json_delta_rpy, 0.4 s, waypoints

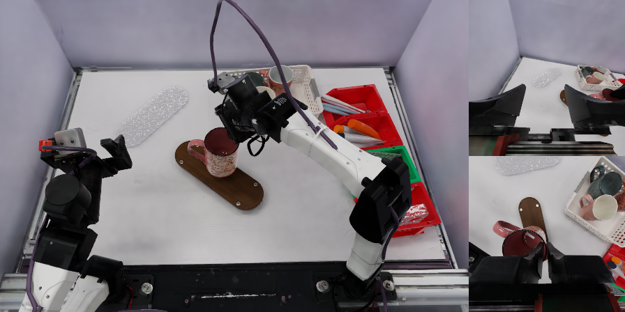R 343 1 206, 52 41 -75, 62 -79 0, 6. L 258 297 295, 99 11 3, 10 -98 15, 92. Camera -173 2 946, 52 -1 -86, -1 -100 0

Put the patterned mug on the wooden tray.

{"right": {"position": {"x": -80.5, "y": 96.2, "z": -29.1}, "rotation": {"roll": 3.1, "pitch": -2.2, "yaw": 9.0}, "grip": 0.00}, "left": {"position": {"x": 0.0, "y": 0.0, "z": 0.2}}}
